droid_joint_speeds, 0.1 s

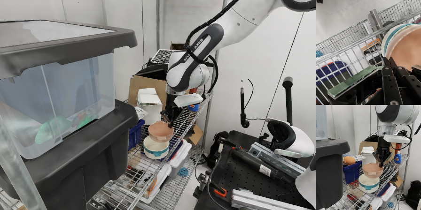R joints -2 27 -1 -121 14 149 4, 580 -8 131, 2 13 -99, 34 93 13, 3. Camera 219 621 650, 50 -72 -49, -82 -57 0

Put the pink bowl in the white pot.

[0.05, 0.02, 0.01, 0.03, -0.03, -0.02, 0.04, 1.00]
